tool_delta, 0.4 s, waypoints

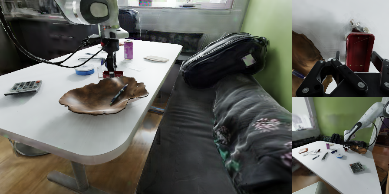R -147 281 691, 1 100 -1, -8 2 100, 68. Camera 317, 2 50 87, 100 -4 0

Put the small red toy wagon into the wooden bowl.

R502504505498502500499
